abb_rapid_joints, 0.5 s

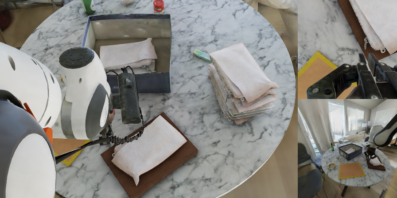R joints -6 -7 8 -161 4 155 -103, 376 10 93, 1 1 -100, -98 -18 -1, 14. Camera -10 -192 869, 55 10 -83, 5 -99 -9
MoveAbsJ [-6.1,-7.1,8.1,-160.9,4.0,154.6,-102.6], vmax, fine, tool0;
g_MoveTo 13.7;

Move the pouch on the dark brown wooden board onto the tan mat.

MoveAbsJ [-6.4,-1.3,8.2,-161.4,1.7,160.8,-100.9], vmax, fine, tool0;
g_MoveTo 14.1;
